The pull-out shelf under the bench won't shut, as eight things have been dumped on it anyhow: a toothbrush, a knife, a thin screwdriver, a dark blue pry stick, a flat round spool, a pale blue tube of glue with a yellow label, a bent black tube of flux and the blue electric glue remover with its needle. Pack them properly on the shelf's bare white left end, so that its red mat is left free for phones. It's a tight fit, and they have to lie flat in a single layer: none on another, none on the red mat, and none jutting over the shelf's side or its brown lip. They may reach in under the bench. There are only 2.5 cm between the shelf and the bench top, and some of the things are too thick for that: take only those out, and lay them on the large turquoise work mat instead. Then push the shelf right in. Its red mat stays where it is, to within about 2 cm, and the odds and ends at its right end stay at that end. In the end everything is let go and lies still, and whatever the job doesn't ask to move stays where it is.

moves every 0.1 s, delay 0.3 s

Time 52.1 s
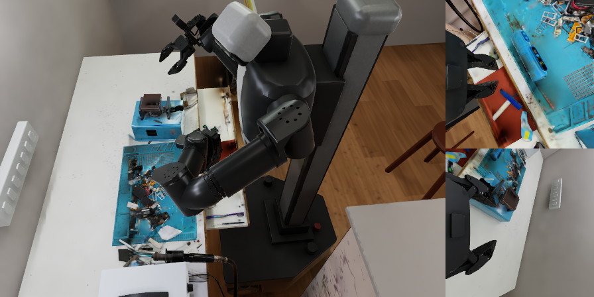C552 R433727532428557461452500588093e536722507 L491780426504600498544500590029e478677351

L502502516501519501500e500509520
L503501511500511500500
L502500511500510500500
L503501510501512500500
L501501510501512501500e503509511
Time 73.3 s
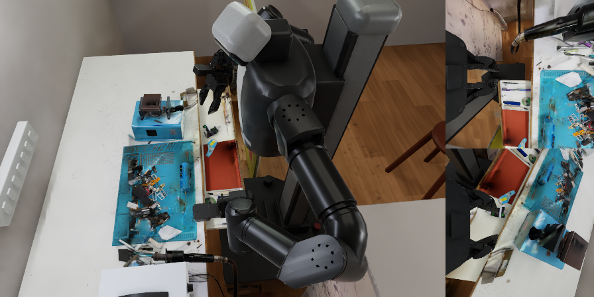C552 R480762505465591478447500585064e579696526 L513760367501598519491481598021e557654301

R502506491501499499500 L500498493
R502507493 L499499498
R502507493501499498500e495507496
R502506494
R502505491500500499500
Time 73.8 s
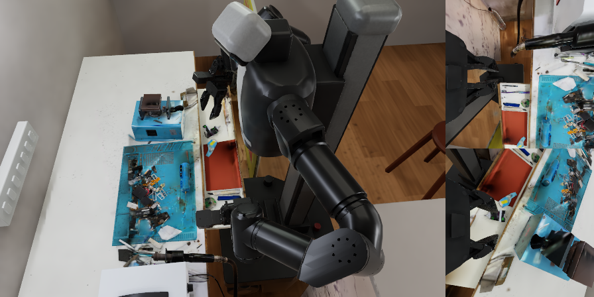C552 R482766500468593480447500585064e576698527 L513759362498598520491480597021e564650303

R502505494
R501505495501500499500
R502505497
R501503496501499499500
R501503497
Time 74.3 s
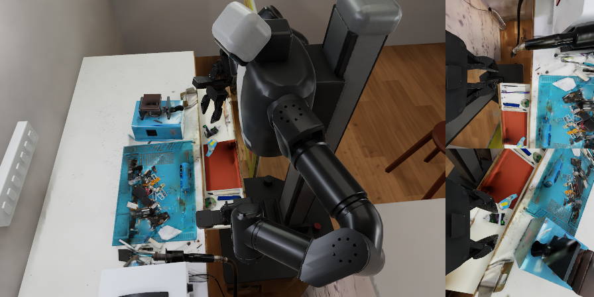C552 R483769498470594481446500584064e575701525 L513759362498598520490480597021e564650303

R500503497500500499500e497506494
R501504497e498507492
R501504494500500499500
R501503496
R500503497501499499500
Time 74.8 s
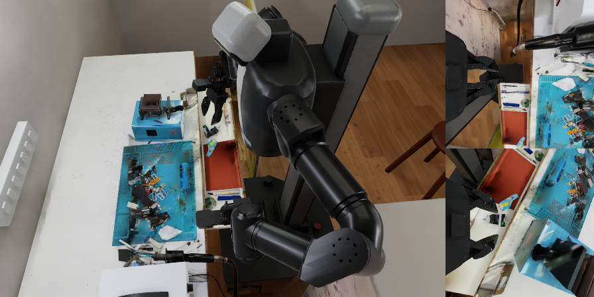C552 R483771496472594482446500584064e573702525 L513759362498598520490480597021e564650303

R501504497
R500503497e499506492
R501503497501500499500e500506490
R502503495
R500502497
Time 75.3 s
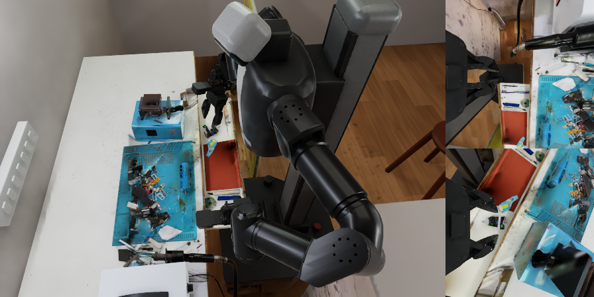C552 R484772495474595483446500584064e571704524 L513759362498598520490480597021e564650303

hold
hold
hold
hold
R503505500
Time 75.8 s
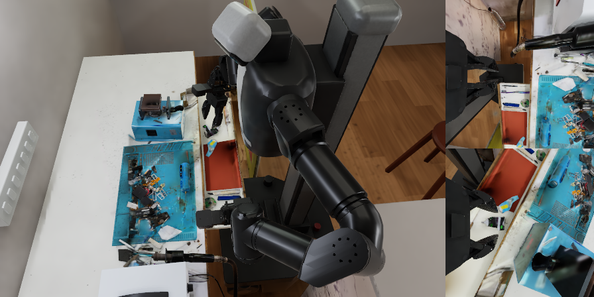C552 R484773494475595483446500584064e572705522 L513759362498598520490480597021e564650303

R505510500
R507511501
R506510501
R505510501e510500486
R505510501e510500485
R505509501
R503507501
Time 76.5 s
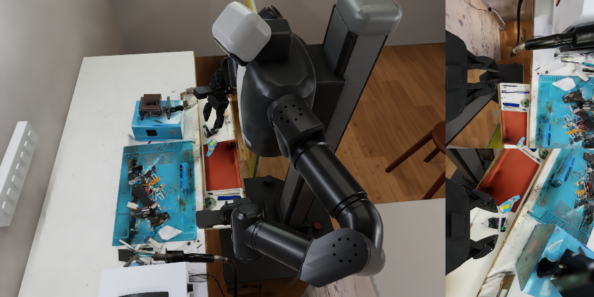C552 R486777494474595483445500584064e575704518 L513759362498598520490479597021e564650303

R502507501
R501507500
R501506501
R501505500
R501505500
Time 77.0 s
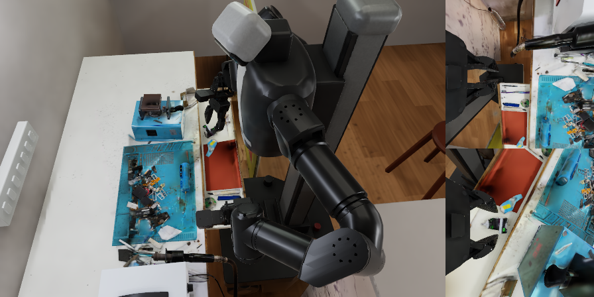C552 R487781494474595483445500584064e578704514 L513759362498598520490479597021e564650303

R501504500
R501504501
R501504501
R501505500
R501505500e498499506
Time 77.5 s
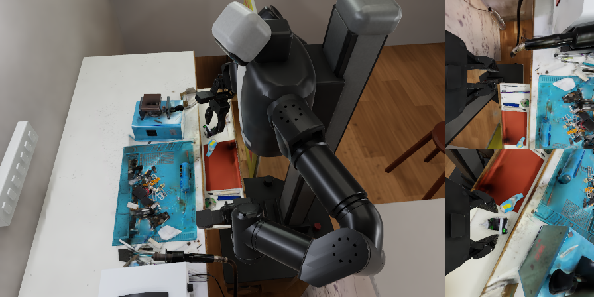C552 R487783494475595483445500584064e579704513 L513759362498598520490480597021e564650303

R500505500e498499507
R500504502
R500505501
R499505501
R500503500500500500460
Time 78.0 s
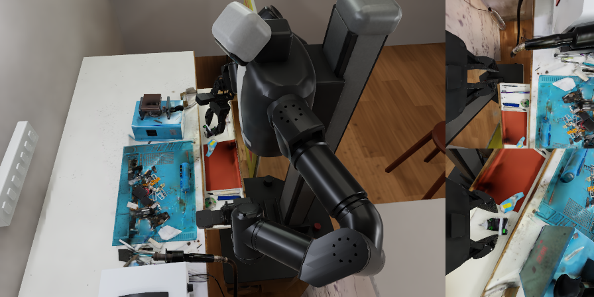C552 R487786494475595483445500584064e578704514 L513759362498598520490480597021e564650303

R500501500500500500460
R499500500500500500460
R500500500500500500460
R501500500500500500460
R501501500500500500460
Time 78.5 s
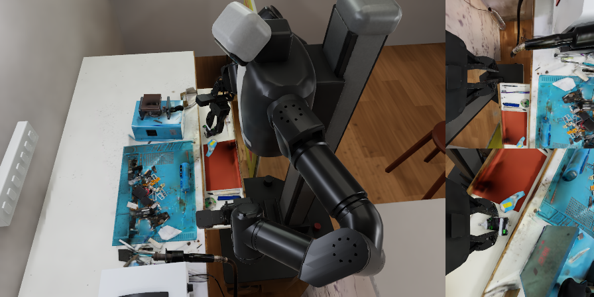C552 R487787494475595483445500584043e578704513 L513759362498598520490480597021e564650303

hold
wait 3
R501489500
R501478499500498500490
R499465495500492501490
R501460493500487501468
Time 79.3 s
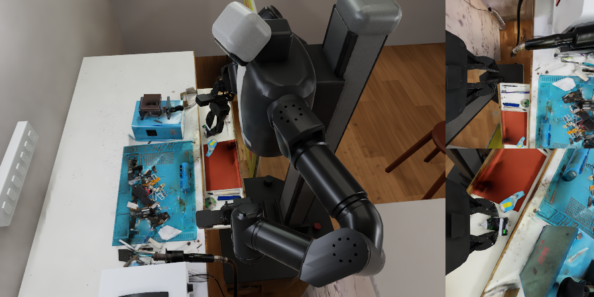C552 R487786494475595483446500584042e578704515 L513759362498598520490480597021e564650303

R501458492500485501488
R502459492500485500500
R500500500500500500500
R500500500500500500500
R507497499
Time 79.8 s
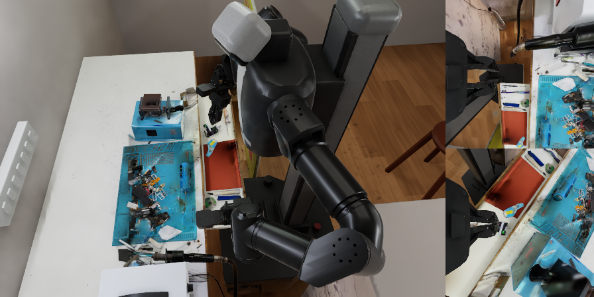C552 R489769492479595479432501574000e574700527 L513759362498598520490480597021e564650303

R497491499500497501500
R499498499
R499498499
hold
R499499499
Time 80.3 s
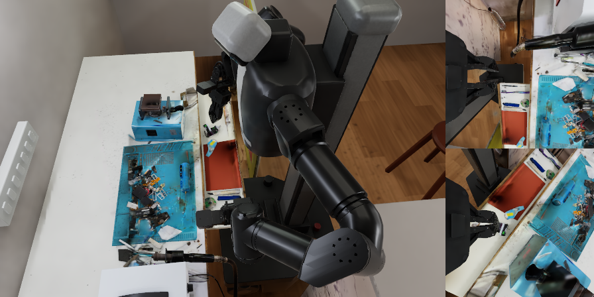C552 R490768492480596479431502572000e572698531 L513759362498598520490479597021e564650303

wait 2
R499501500500501500540
R498503500500502501540
R498504501500503501540
R499505502500503500537
R499503503501502500525e505507485
R498503502501502500515e507508482
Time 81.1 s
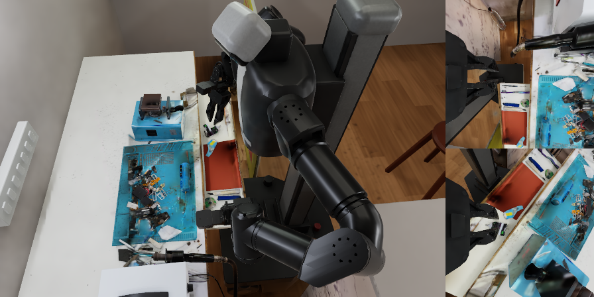C552 R489768491479595478432501573031e572699530 L513759362498598520490479597021e564650303

R500506498499503500506
R498505500499503500500
R499505503500504500500
R498503502e504505486
R499503501500502500500e504506483
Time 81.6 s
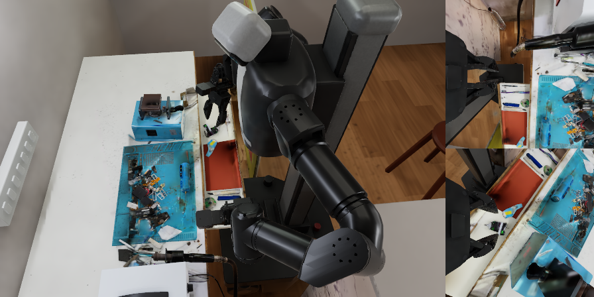C552 R488770492478595479435501576061e575702523 L513759362498598520490479597021e564650303

R498505501500503500500
R498505501500503500500
R497504502501503501500
R498503502
R499503501500502500500e502504488
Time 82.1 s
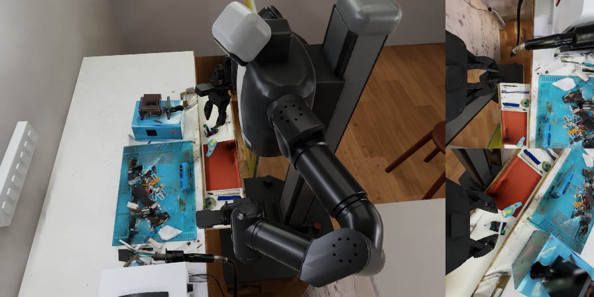C552 R488772492477595480438502578061e577704517 L513759362498598520490479597021e564650303

R499504501500503500500e502504486
R498505502500503500500
R497505503500503500500
R498503502
R499503501
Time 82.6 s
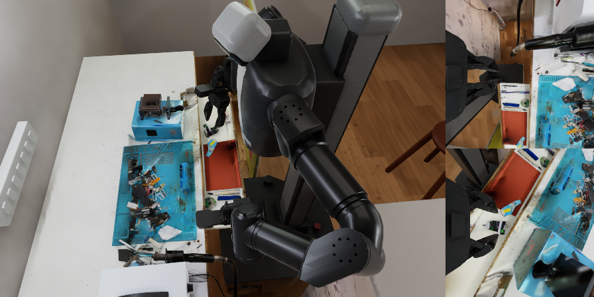C552 R487773492476595481441501581061e578705513 L513759362498598520490479597021e564650303

R499504501501502500500
R498505501
R498505500
R499504501500501501500
R500504501
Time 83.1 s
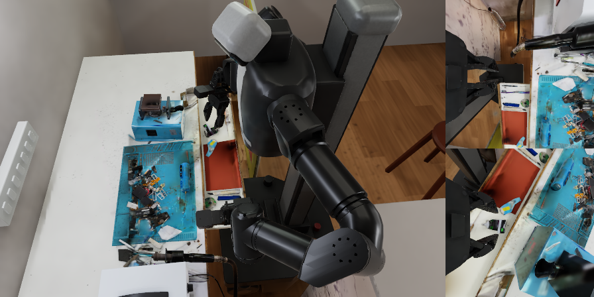C552 R486775493475595482444500583061e578706511 L513759362498598520490479597021e564650303

R502505502
R501505501
R500505501e498501503
R500504501e497500505
R500504502
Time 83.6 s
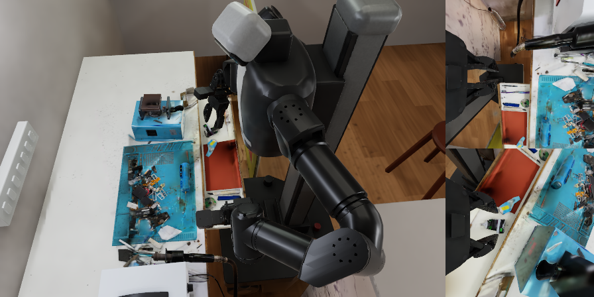C552 R486777493474595483444500583061e579706509 L513759362498598520490479597021e564650303

R500504502
R500505502
R500505501
R501504501
R502505500e498500506
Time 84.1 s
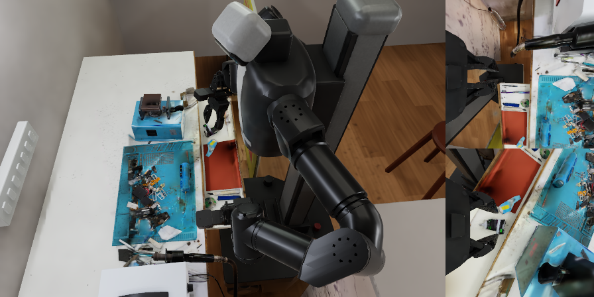C552 R486779493474595483444500583061e578706510 L513759362498598520490479597021e564650303

R500500500
R500500500500500500500
R498500498
hold
R501499501500500500460
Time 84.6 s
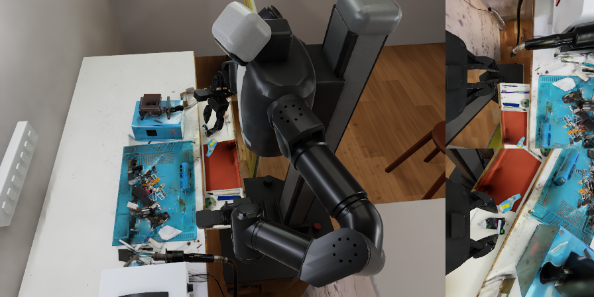C552 R485780493473595483445499583062e578706511 L513759362498598520490479597021e564650303

R501497501500500500460
R500497501500500500460
R500499501500501500460
R500500501500501500460
R500500501500500500460
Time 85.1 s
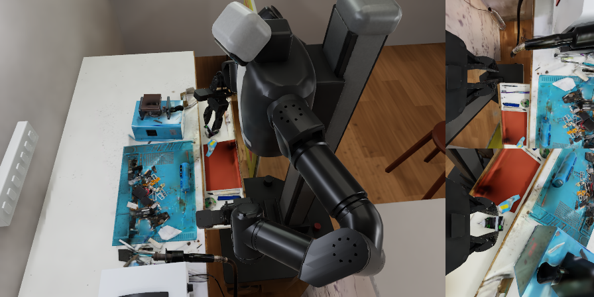C552 R485779493473595483444499583046e578706511 L513759362498598520490479597021e564650303

hold
hold
hold
hold
R500489499500499500490
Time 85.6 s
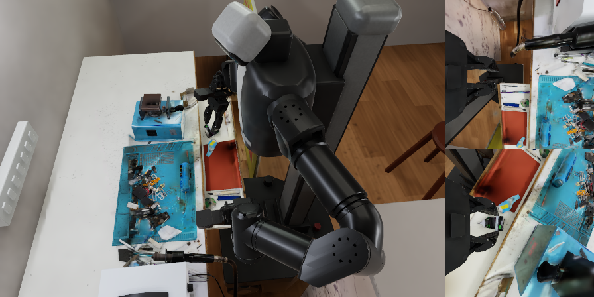C552 R485779493473595483445499583046e578705512 L513759362498598520490479597021e564650303

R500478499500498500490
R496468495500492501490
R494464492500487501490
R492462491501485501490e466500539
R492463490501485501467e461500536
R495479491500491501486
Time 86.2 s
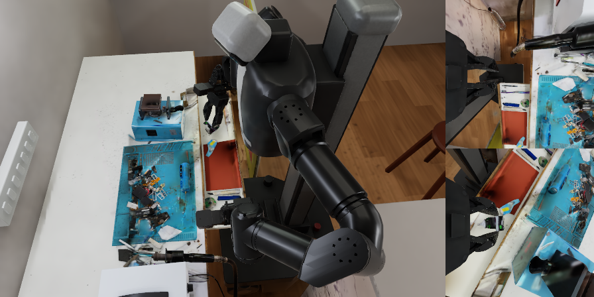C552 R485769492475595481439500579040e574705519 L513759362498598520490479597021e564650303

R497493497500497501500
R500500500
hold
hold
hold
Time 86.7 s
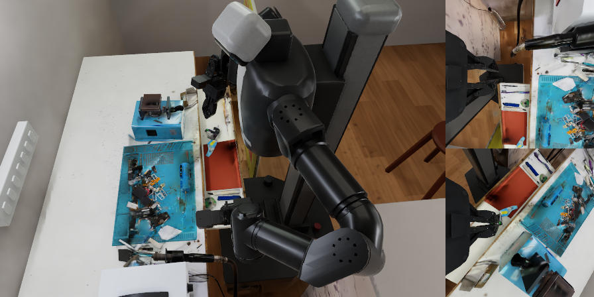C552 R483758489477595478427499569000e563704532 L513759362498598520490479597021e564650303

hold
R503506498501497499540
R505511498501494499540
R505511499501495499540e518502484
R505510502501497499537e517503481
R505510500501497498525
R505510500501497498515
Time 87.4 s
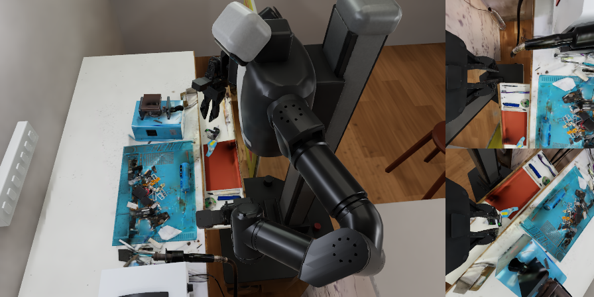C552 R484760488479595477423499564031e565703531 L513759362498598520490479597021e564650303

R503509499501496499506e509501490
R503509500501496499500e511501488
R504508501501497499500
R502505501
R502505501501499500500
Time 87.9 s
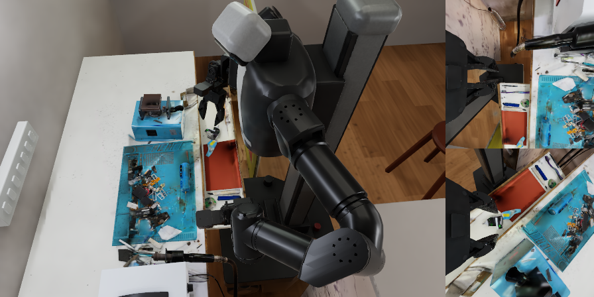C552 R486765488483596477419500559061e570704525 L513759362498598520490479597021e564650303

R502505501501498500500
R503505500500497499500
R502505500
R501505501501498500500
R502505500
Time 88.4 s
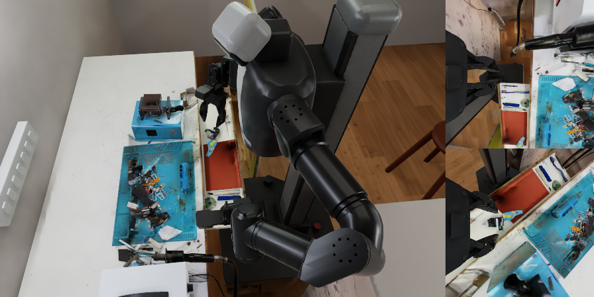C552 R487768488485596477417500555062e572704524 L513759362498598520490479597021e564650303

R502505500501498499500
R502505500
R501504500501498500500e503501496
R501504499501497500500e504500495
R502505501
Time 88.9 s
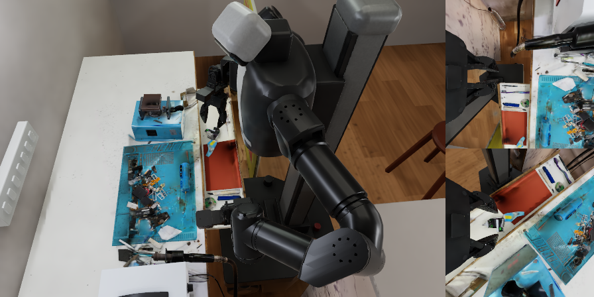C552 R488770488486596477415500553062e572703524 L513759362498598520490479597021e564650303

R502505501501498500500
R502504500
R501503500
hold
hold
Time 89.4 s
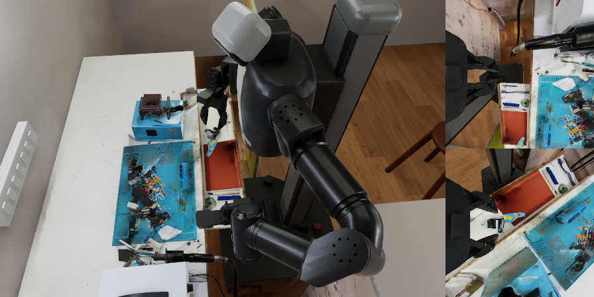C552 R488772487487597478413500549062e573703523 L513759362498598520490479597021e564650303

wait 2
R499504501499499498495
R498507502498498496495
R495508505498498496500
R494507504498499497500
R496506504499500497500
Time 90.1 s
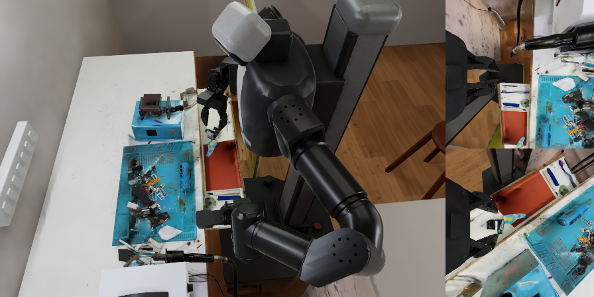C552 R489774487490597476412503548060e572704524 L513759362498598520490479597021e564650303

R497505503499499498500
R497505502499499498500
R497505502
R498504502
R499504500500500499500e495500505
